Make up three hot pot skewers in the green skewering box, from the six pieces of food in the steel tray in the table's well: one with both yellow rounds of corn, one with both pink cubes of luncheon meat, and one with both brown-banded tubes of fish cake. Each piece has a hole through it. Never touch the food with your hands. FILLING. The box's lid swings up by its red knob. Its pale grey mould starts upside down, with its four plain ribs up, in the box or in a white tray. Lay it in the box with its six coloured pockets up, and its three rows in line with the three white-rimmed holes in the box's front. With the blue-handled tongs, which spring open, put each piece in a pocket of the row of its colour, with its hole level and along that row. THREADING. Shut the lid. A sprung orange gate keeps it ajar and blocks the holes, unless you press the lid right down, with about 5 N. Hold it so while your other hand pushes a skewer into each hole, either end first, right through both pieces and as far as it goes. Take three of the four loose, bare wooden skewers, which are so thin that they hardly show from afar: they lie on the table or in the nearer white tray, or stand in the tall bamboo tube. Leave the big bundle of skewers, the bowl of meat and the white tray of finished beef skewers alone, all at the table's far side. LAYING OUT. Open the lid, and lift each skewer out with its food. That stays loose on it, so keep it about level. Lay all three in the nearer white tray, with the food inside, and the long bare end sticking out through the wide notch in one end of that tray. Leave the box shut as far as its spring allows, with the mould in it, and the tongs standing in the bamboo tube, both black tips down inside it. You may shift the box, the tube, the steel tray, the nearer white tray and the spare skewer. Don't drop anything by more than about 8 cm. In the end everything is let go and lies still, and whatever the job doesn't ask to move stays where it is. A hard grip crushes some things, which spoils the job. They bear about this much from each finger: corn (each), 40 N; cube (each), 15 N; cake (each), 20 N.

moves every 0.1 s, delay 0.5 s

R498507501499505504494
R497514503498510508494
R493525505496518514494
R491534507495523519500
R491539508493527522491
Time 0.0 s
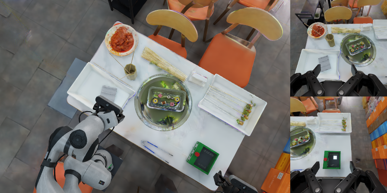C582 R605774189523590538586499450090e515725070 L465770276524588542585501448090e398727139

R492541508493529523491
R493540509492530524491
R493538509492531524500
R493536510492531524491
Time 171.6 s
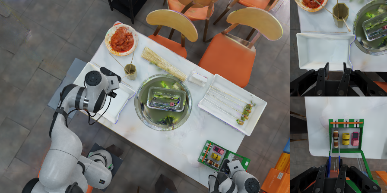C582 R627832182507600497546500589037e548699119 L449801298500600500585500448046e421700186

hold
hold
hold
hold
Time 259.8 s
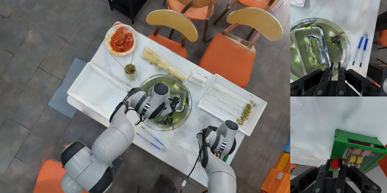C582 R603851207488586451597500477033e565713163 L520825277499598480465481408016e449704212

R500514496 L456482577507497520500
R500514496 L455481577508498520500
R500514496 L455480577508498521500
R500514496 L454479577507499521500
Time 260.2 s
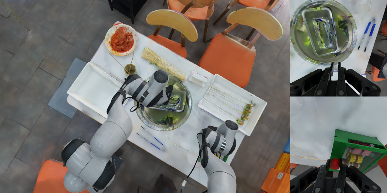C582 R603851207488586451597500477033e565713163 L509819293487598484468481407016e450705216

R500514496 L456479575507499520500
R500514496 L457480574507499519500
R500514496 L459484565506499517500
R500514496 L461487557505499516500
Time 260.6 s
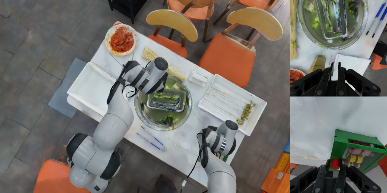C582 R603851207488586451597500477033e565713163 L495813315471595491472483405016e455710223

R500513496 L464493544504499513500
R500513496 L466497535503499511500
R500513496 L469500526503500509500
R500513496 L471501520502500508500
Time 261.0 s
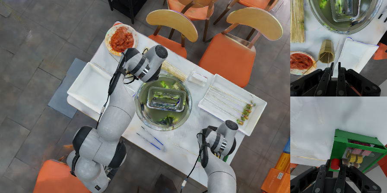C582 R603851207488586451597500477033e565713163 L484808330460591496475484405016e459714230

R500513496 L479499517503500507500
R500513496 L485498515503500506500
R500513496 L489498513503501505500
R500513496 L491498513503501505500
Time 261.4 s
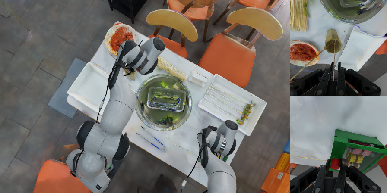C582 R603851207488586451597500477033e565713163 L475808341453588497477484404016e461719236

R500512496 L491498513503501505500
R500512496 L491498513503501505500
R500512496 L493498511503500504500
R500512496 L496499508502500503500
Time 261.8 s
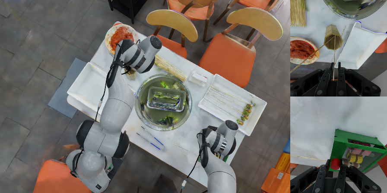C582 R603851207488586451597500477033e565713163 L471808342452587496478484404016e460719237

R500512496 L499499506
R500512496 L501499503
R500512496 L501499501
R500511496
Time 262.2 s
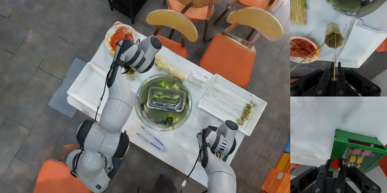C582 R603851207488586451597500477033e565713163 L470808343450586498477484404016e460719237

R500511496 L500499498
R500511496 L500499498
R500511496 L500499498
R500511496 L500499497
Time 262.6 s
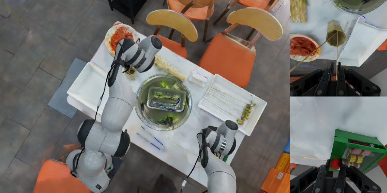C582 R603851207488586451597500477033e565713163 L469808345448585499476485404016e461720238

R500511496 L500499497
R500511496 L500499497
R500510496 L500499498
R500510496 L499499498
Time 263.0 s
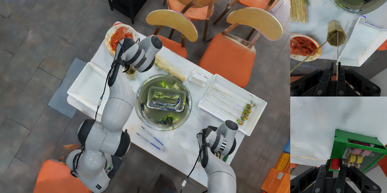C582 R603851207488586451597500477033e565713163 L469808346448585500477485404016e461720238

R500510496 L499499498
R500510496
R500510496
R500510496
R500510496 L493502500
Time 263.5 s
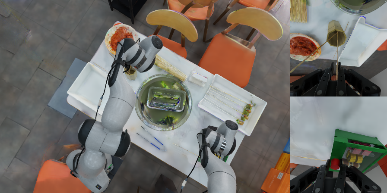C582 R603851207488586451597500477033e565713163 L469808346448585499477485404016e461720238

R500510496 L488505501
R500510496 L488505501
R500509496 L486508501
R500509496 L487509501
R500509496 L487509502
R500509496 L489509502
R500509496 L490508502
R500509496 L490508502501502498500
